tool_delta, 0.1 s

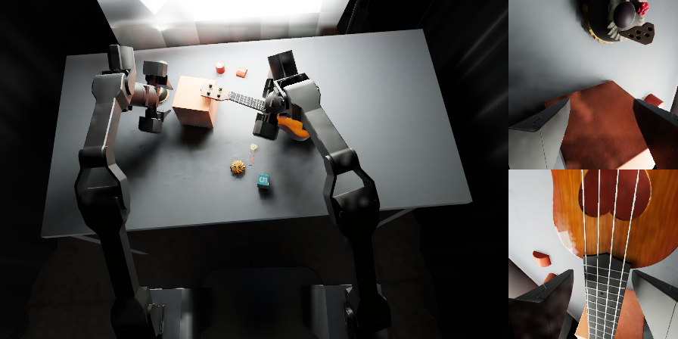R 9 786 468, -37 84 39, -26 31 -91, 50. L -258 797 498, 32 85 42, 15 -48 86, 56. Camera 866, -2 94 34, 100 2 0

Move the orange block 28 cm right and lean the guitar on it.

R499499503500500500459 L500500500500500500501
